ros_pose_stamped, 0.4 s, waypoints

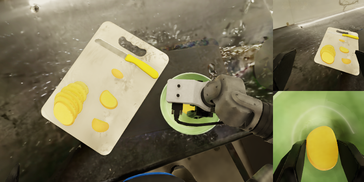R 252 -124 64, 8 27 -96, 97 -24 1, 42. L 163 271 235, 87 -39 -30, -39 -92 5, 82. Camera 102 24 842, 25 -3 -97, -13 -99 0
right_pose: {position: {x: 0.2519, y: -0.1243, z: 0.0638}, orientation: {x: -0.779, y: -0.611, z: -0.113, w: 0.082}}
right_gripper: {position: 0.0415}
left_pose: {position: {x: 0.1626, y: 0.2709, z: 0.2351}, orientation: {x: 0.794, y: -0.146, z: 0.574, w: 0.138}}
left_gripper: {position: 0.0818}

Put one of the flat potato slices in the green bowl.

right_pose: {position: {x: 0.2504, y: -0.1290, z: 0.0496}, orientation: {x: -0.783, y: -0.609, z: -0.100, w: 0.078}}
right_gripper: {position: 0.0000}
left_pose: {position: {x: 0.1626, y: 0.2708, z: 0.2351}, orientation: {x: 0.794, y: -0.146, z: 0.574, w: 0.138}}
